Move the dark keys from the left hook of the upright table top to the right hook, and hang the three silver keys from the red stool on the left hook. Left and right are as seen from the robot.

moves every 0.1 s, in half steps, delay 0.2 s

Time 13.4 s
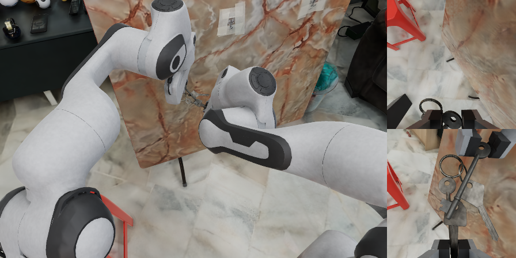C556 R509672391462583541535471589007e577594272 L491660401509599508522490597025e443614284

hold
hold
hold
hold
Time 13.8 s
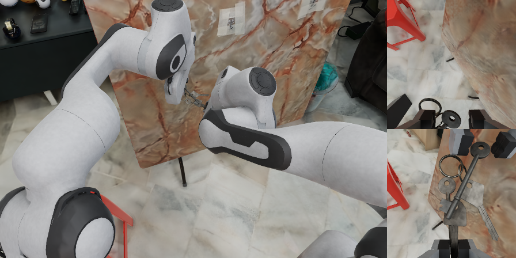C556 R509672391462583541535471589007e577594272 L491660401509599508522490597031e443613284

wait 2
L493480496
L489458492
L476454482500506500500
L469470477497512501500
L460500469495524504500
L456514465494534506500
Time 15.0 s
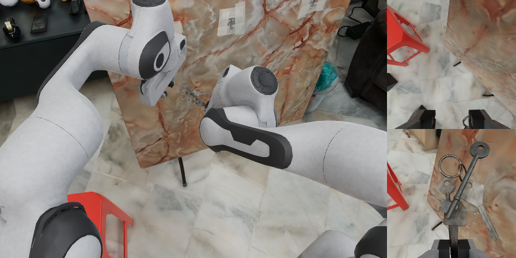C556 R511671393462583542536472589007e577594273 L479655391505600504545495589031e440607276

R529498527499502502500 L482512483499516502500
R540498535498504504500 L477512479498522504500
R562494550497506505500 L466520470497524505500
R537496532 L480512482499514502500
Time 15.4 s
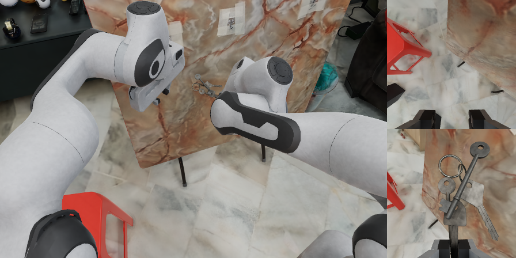C556 R521670400462582542540473588007e577594275 L474658387502600501557498582031e439605272

R529496530498502504500 L482512483500516500500
R540498535498504504500 L477514479500522500500
R560496549498504504500 L466520470500524500500
R536496531 L480512482501516498500
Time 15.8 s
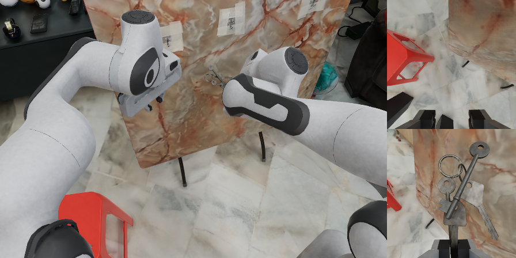C556 R532669408461582543544476587007e577595278 L468662382499600499570501572031e440602266

R529498530498502504500 L483512482501516498500
R542498536496506503500 L477514479501522498500
R562496550496506503500 L465520472501524498500
R537494532 L480512482501516498500
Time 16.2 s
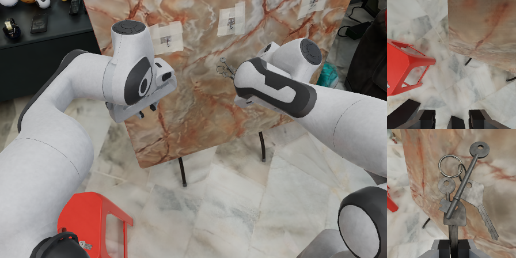C556 R539668414460581543546478586007e575595281 L464664378500600500578501562031e441600261

R531498531498502504500 L484510484501516498500
R543498537498504504500 L477514479500522500500
R562494550498504504500 L463520471501524498500
R537494532 L480512482503516499500
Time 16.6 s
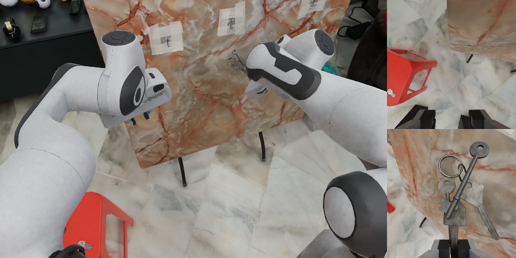C556 R548667421460581543549480585007e572595286 L459667374500600499586501551031e445598256

R532498529498504504500 L482512483503518499500
R544498535498506504500 L476516478500524500500
R561496547498506504500 L463520471501524498500
R555492546503508511500 L459522466501530498500
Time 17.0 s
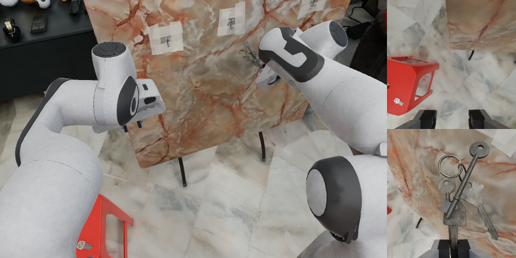C556 R557666428459580543553482583007e568597292 L453671369499600500593501537031e451596251

R547494544509512516500 L457526461501536498500
R531498526506508510500 L473518474501522498500
R524500520509512512500 L471518478504522497500
R515494522516518520500 L468520471503534499500
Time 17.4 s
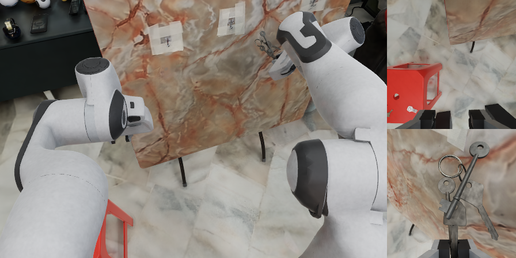C556 R568665437456576549559484579007e563599300 L444676362499600499599501516031e457596247

R519500515515512515500 L467518473501524498500
R518504512513512514500 L473520474501524498500
R515494519516518520500 L471524473501534498500
R515498515515512515500 L470522475503522499500
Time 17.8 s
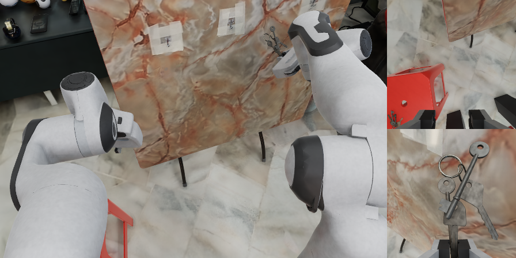C556 R572664440453565560569485571007e563600302 L438681356500600499600500495031e461595243

R518504512513512514500 L474526477503522499500
R517496518516518520500 L478530474502534501500
R515500515516514513500 L477526476500522500500
R518504512514512512500 L471530478503522499500
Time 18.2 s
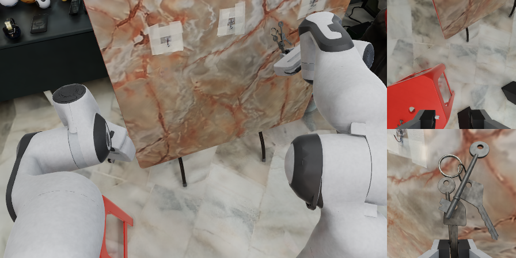C556 R575663443452552571578487562007e563600302 L432686351500600499597500477031e461595242

R518494517516516520500 L476534478501534498500
R517498514515512515500 L477530479501522498500
R516504513513512514500 L475532479503522499500
R517496518516518520500 L476532480502534501500
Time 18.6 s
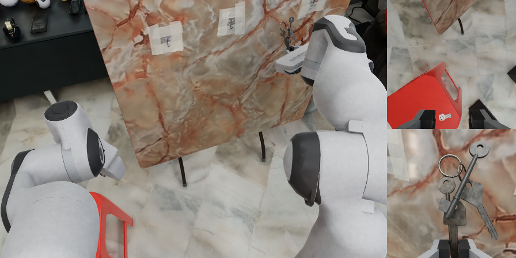C556 R579662446455538581585491552007e563601304 L426693345500600499591500459031e461595241

R517498514513514514500 L477532479500522500500
R517504514513512514500 L475532479501522498500
R517496518516516520500 L475534479503534499500
R517496514516512513500 L476532480503522499500
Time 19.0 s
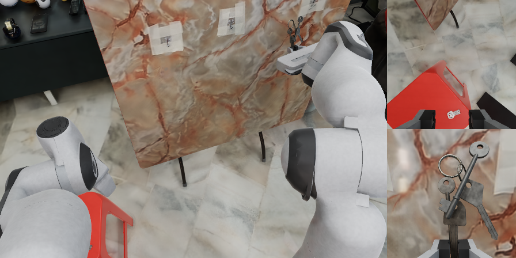C556 R583662449460525588590497542007e563602307 L421700340500600499582500443031e459595241

R516504513513512514500 L475536479503522499500
R518494517516516520500 L475534479500534500500
R516498513513514514500 L475530479500524500500
R505506507 L472534480501522498500
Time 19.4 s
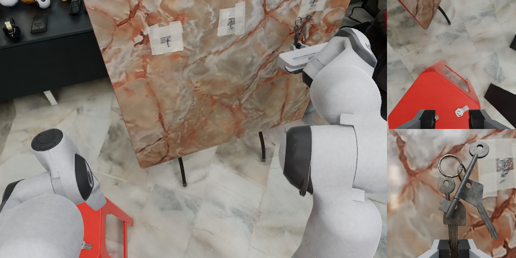C556 R586661452467510594594505533007e563603309 L416706335500600500569500428031e456595242

R497500501 L473536479500534500500
L476530480501522498500
L474534481503522499500
L473534479502534501500
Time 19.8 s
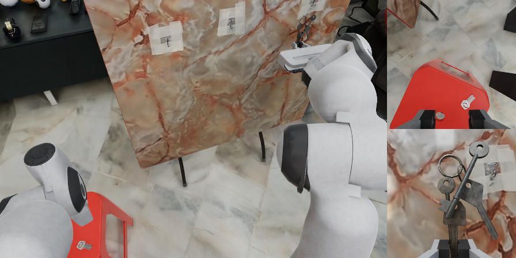C556 R588661453470505595595507529007e562604310 L410714330500600499554499416031e452595243

L475532479500522500500
L472536480501522498500
L472536480502534501500
L475530479502522501500
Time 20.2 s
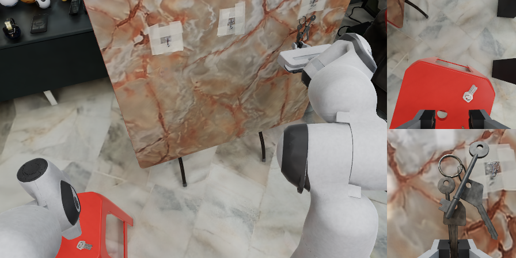C556 R587661453470506595595507529007e562604310 L405720325500600499538499407031e447595245

L471536478503522499500
L470536479500534500500
L474532481500522500500
L474532481500520500500
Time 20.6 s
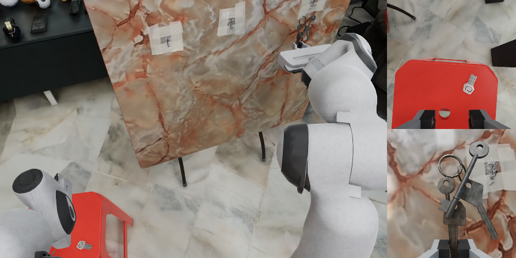C556 R587661453470506595595507529007e562604310 L400727320500600500518500402031e442596248

L480524487500526500500
L475532479501524498500
L482522488503512499500
L487514495503510499500
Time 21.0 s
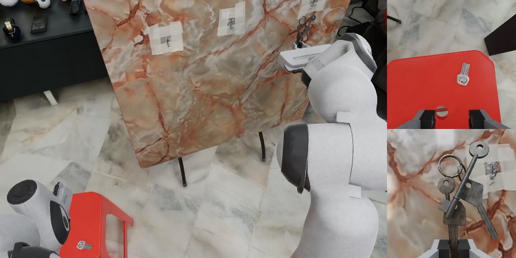C556 R587661453470506595595507529007e562604310 L396733316500600499501499400031e436597250

L491510495502512501500
L489516492500512500500
L489516494500510500500
L492510498500508500500
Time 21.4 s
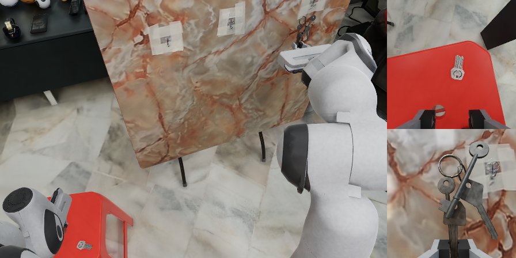C556 R587661453470506595595507529007e562604310 L393737313500600500492500400031e429598249

L489510499503508499500
L488510496503508499500e465508485
L489512494501508498500
L494506499
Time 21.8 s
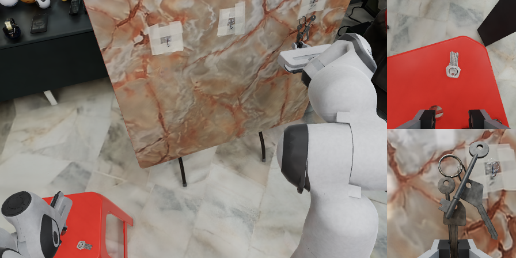C556 R587661453470506595595507529007e562604310 L391739311500600500485500401031e425599249

L500502504
L499498506e491502495
L498498504e491502495
L498500504
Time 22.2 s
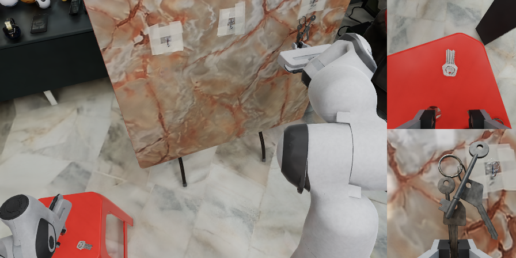C556 R587661453470506595595507529007e562604310 L390741311501600500483500402031e421600247

hold
L500500504
hold
hold
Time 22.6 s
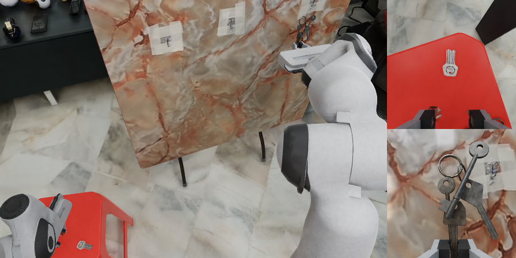C556 R587661453470506595595507529007e562604310 L390740311501600500483500402031e420601247

hold
hold
hold
hold
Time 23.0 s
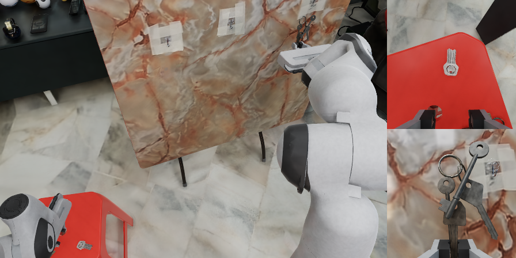C556 R587661453470506595595507529007e562604310 L390740311501600500483500401031e420601246

R518500517 L514520499502508501491
R535500532 L528538495502516501491
R548500546 L538552493500518500500
R543502546502498501500 L531548494500518500506e446530512
